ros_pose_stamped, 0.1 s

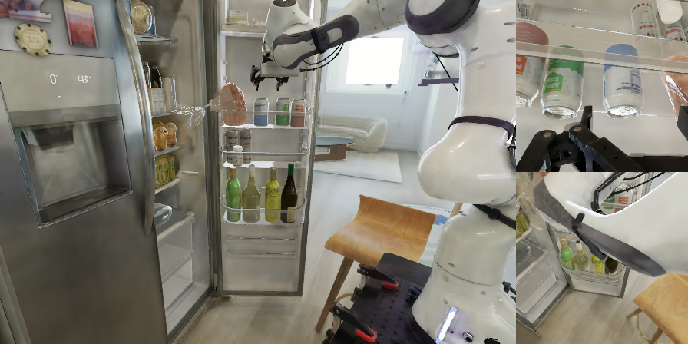R 721 -322 1241, 48 -48 -74, 69 72 -1, 79. Camera 62 631 1266, 56 -77 -31, -80 -59 2
pose: {position: {x: 0.7208, y: -0.3221, z: 1.2411}, orientation: {x: 0.346, y: 0.865, z: -0.142, w: 0.334}}
gripper: {position: 0.0792}

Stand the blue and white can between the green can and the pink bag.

pose: {position: {x: 0.7231, y: -0.3210, z: 1.2468}, orientation: {x: 0.350, y: 0.862, z: -0.137, w: 0.340}}
gripper: {position: 0.0790}
